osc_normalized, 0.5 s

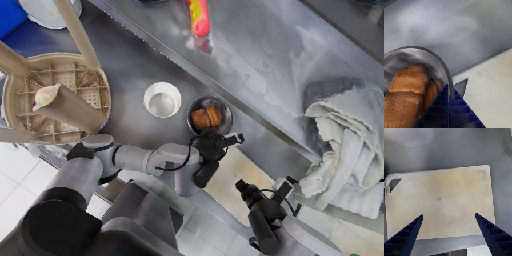R 311 -177 135, 40 -6 -91, -17 -99 -1, 94. L 426 1 64, 70 -27 -66, -49 -85 -17, 4. Camera 213 147 760, 24 -5 -97, 56 -81 18

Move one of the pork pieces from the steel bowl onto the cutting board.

[0.000, 0.000, 0.000, 0.000, 0.000, 0.000, -0.81, -0.336, 0.109, 0.000, 0.000, 0.000, 0.000, 1.00]
